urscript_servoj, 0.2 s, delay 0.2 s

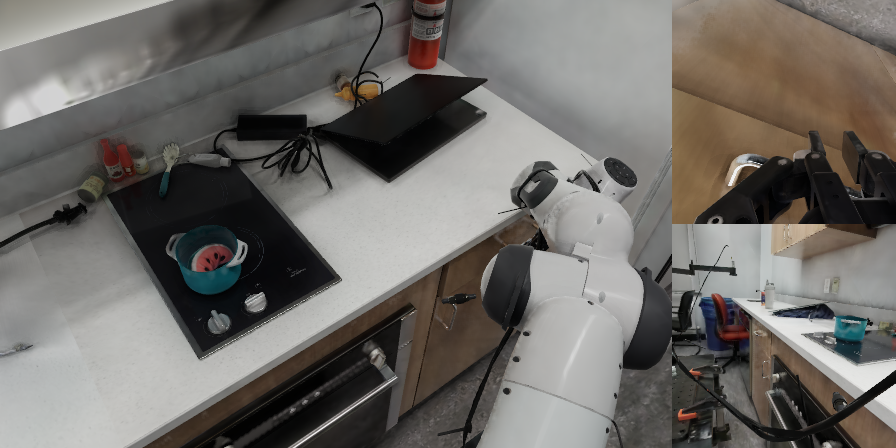R joints -59 64 -1 -66 25 136 -100, 433 -657 63, 30 2 -95, -38 92 -10, 21. Camera 5 185 1077, 55 -39 -74, -57 -82 0
servoj([-1.0349, 1.1141, -0.0233, -1.1570, 0.4363, 2.3674, -1.7437])
rq_move(193)

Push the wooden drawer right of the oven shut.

servoj([-1.0274, 1.1123, -0.0277, -1.1234, 0.4305, 2.3350, -1.7102])
rq_move(192)
